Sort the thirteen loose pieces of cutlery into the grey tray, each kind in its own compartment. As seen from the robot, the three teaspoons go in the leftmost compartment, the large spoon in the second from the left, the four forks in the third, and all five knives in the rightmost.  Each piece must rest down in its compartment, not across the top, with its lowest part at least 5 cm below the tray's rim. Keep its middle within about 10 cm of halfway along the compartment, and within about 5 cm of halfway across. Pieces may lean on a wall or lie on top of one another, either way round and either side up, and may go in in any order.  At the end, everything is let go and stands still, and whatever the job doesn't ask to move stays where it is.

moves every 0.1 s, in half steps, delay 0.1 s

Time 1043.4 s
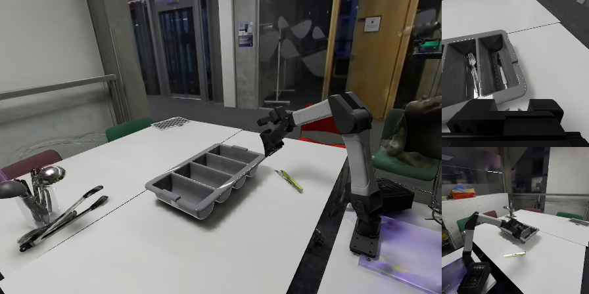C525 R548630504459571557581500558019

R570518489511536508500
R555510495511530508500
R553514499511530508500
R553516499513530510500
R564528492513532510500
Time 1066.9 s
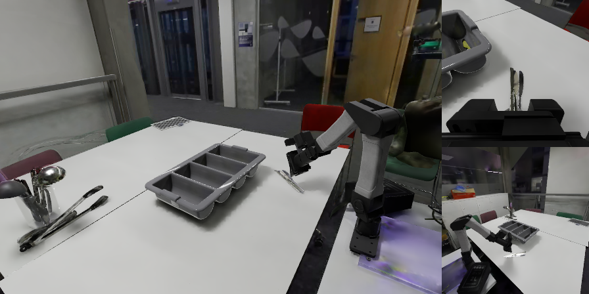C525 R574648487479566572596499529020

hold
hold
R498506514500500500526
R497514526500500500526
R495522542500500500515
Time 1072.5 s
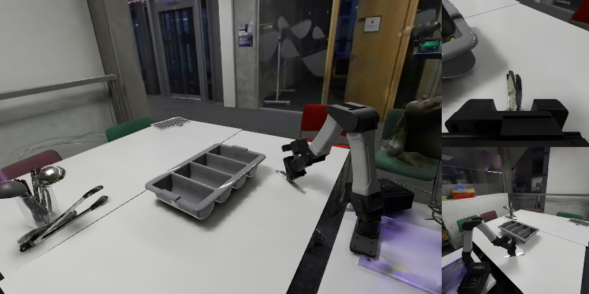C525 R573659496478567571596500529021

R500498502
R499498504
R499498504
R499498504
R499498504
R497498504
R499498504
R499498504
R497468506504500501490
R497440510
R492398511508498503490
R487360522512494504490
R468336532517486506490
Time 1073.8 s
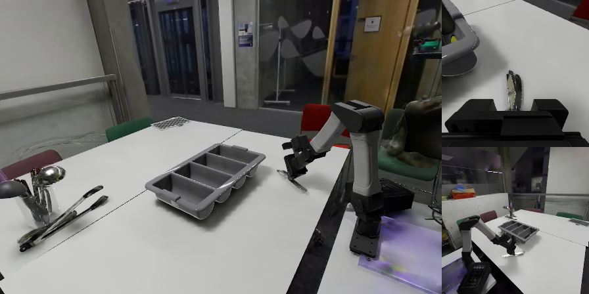C525 R574652494479569569596500529021

R451336534515480506490
R426362529511470506490
R408388522506464503490
R387408517506458501490
R372420519506454501490
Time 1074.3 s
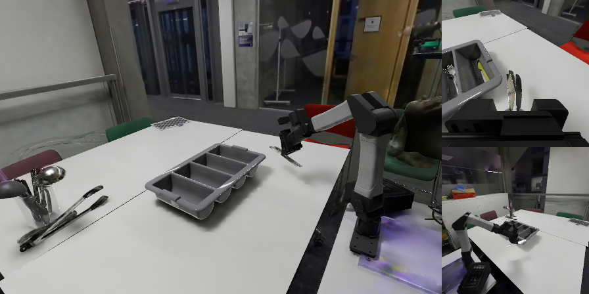C525 R562623502466562571591502542021

R382444523504458501490
R396458523504462501490
R406464522504466501490
R408468528506468501490
R401468533508468503490
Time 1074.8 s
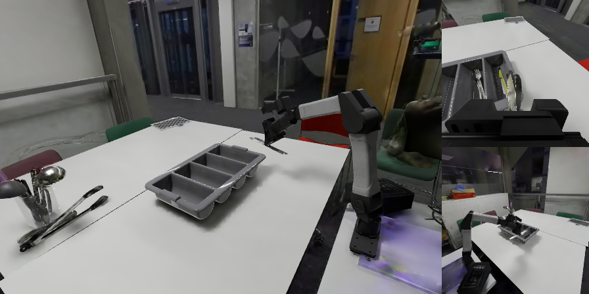C525 R542614508450561562579503561021

R400470537510468503490
R402480540510468503490
R401488543510470503490
R410494543510472503490
R408500542510474503490
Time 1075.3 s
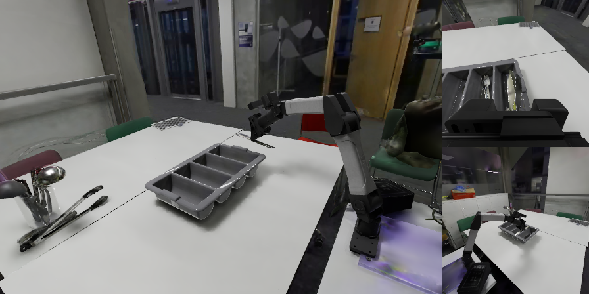C525 R527612516441559555570503572021

R408500542507474505490
R416498539509476505490
R414504539509480505490
R414510537508482503490
R426510529506486503490
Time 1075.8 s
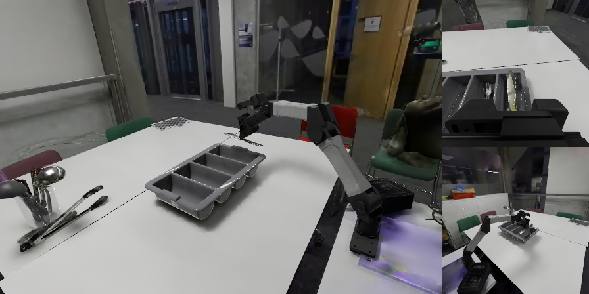C525 R514613526435557550562502578021

R439536516504488501490
R455564502500490498490
R466582502501492496490
R469590506503494496490
R469588506504494499490
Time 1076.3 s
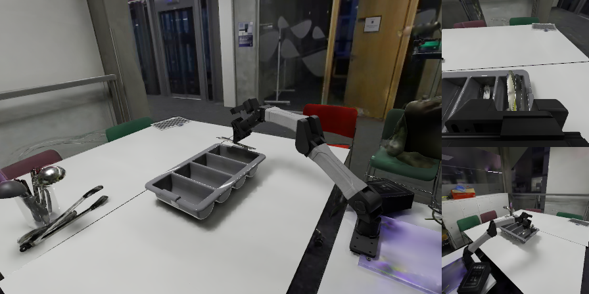C525 R509627527436562545560505580021

R468572510510494501490
R466556516514494504490
R465548520516494504490
R465544520515496506490
R467546518516496504490
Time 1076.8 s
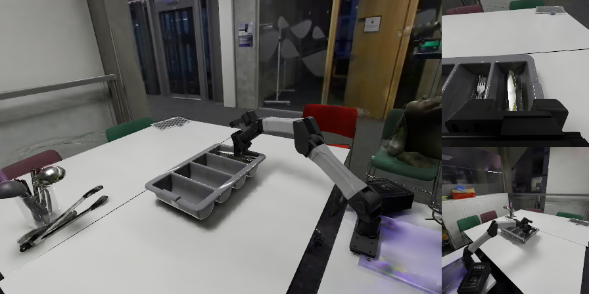C525 R509639527436564543559505580021

R470540512514496504490
R472538512512496504490
R472532512512496504490
R472528512514496504490
R474530511512496504490
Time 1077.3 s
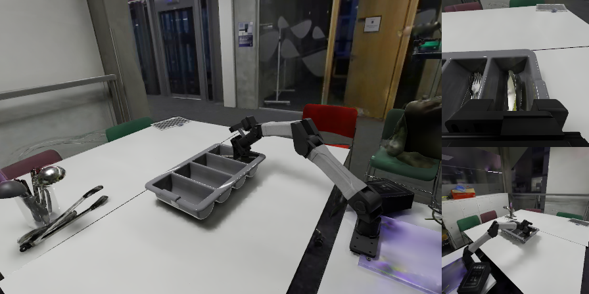C525 R509645527436564543559505580021

R475530509512496502490
R475528509512496504490
R475520509512496504490
R475522509512496504490
R476522511512496504490
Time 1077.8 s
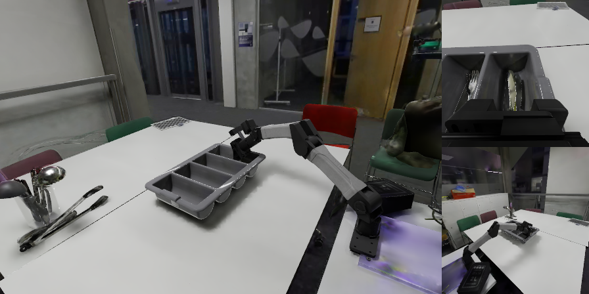C525 R508649527437564543559504581021

R476520511512496504490
R477518509512496504490
R479516509512498504490
R479516509510498503490
R481514508510498501490
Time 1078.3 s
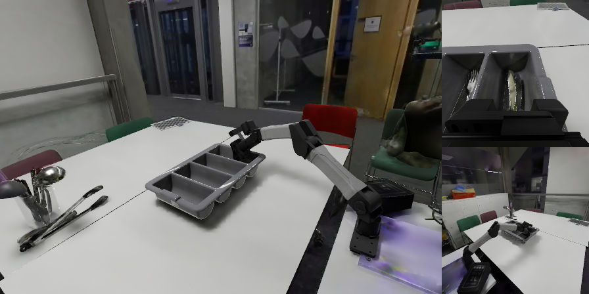C525 R508650527436564543559504581021

R481508510510498503490
R481506510510498503490
R483500508510498503490
R489496507508498503490
R494494503
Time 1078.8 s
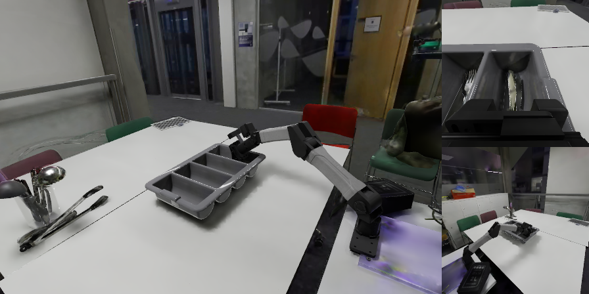C525 R505652528435561545558501581021

R500496502
R502496500
R502496500
R502494500
R502492500
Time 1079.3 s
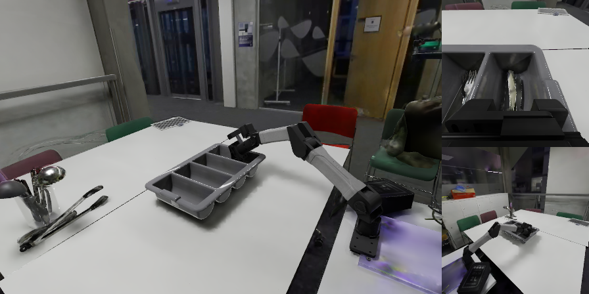C525 R505652528435561545558501582021

R502494500
R502494500
R502494500
R502494500
R502494500
R502494500
R502494500
R500494500
R500494500
R500494500
R500494500
R500492500500500500514
R500490500500500500508
R504464499502500502508
R513440496
R524406485504500503500
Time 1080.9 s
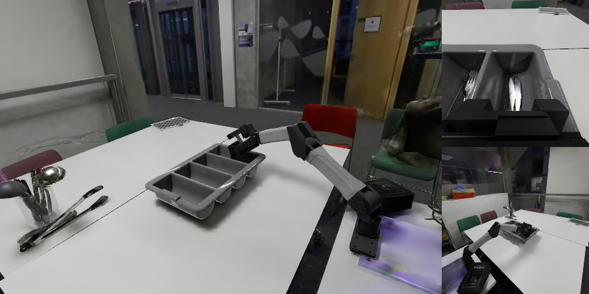C525 R505650528435561545558501582028

R534382474
R546376458
R551386446
R555414419495500495500
R552438400491498493500
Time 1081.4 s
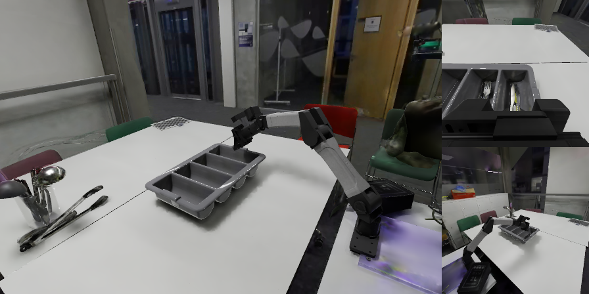C525 R512622521433556549558499582028

R542472395487498490500
R533488401489500491500
R523500402489500492500
R514514427489500492500
R513510431491502495500
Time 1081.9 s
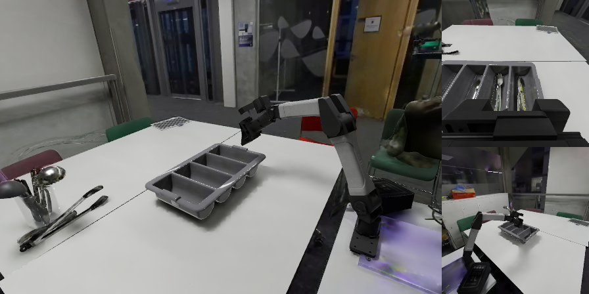C525 R518613503433559546556499583028

R517504430493504495500
R522502412491506495500
R513496435494504497500
R511492435494504497500
R517498430493506495500
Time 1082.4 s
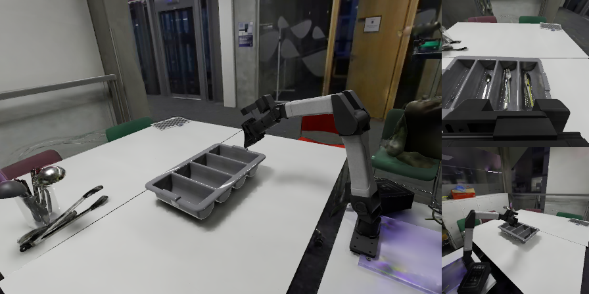C525 R520609491433559545555499583028

R523506414491506493500
R517510432491504495500
R516508438491504495500
R519514448491506495500
R521522444489506492500
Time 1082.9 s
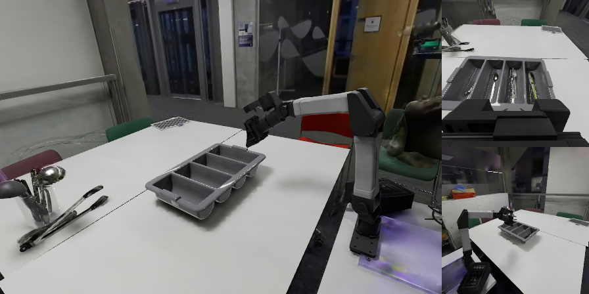C525 R523604478434559546556498583028

R517522444489506492500
R514520455489504492500
R515520464491506493500
R516524470491506493500
R516526470491506493500
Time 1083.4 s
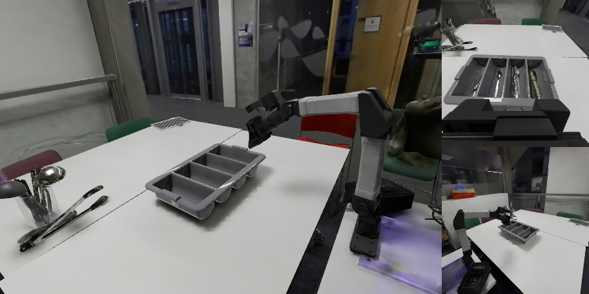C525 R524603472434560545556499583028

R514526470491504493500
R512524469491504495500
R512524469491504495500
R511526475491504495500
R509526481491504493500
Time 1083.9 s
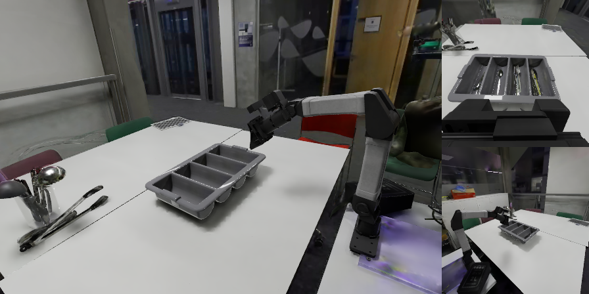C525 R525602469434560545556499583028

R508528485491504493500
R508530487491502493500
R508528489491502493500
R508528489493502495500
R505526491493502495500
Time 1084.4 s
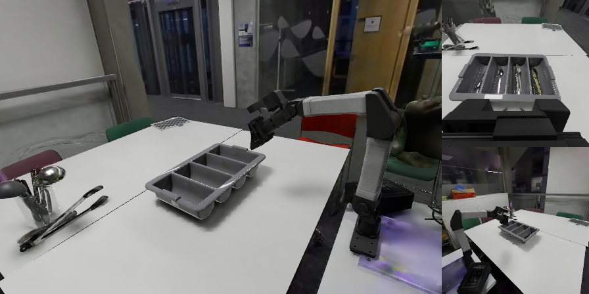C525 R525603468435561545557500582028

R505522493495502495500
R501510496
hold
hold
hold
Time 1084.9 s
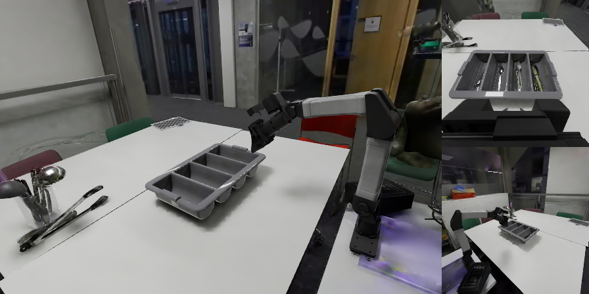C525 R526605467436563544557500582028

hold
hold
hold
hold
hold
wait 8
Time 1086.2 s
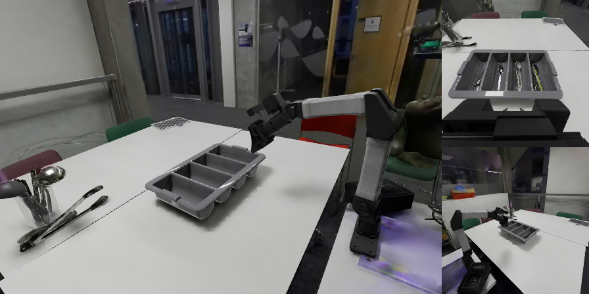C525 R526605467437564544557500582028

done
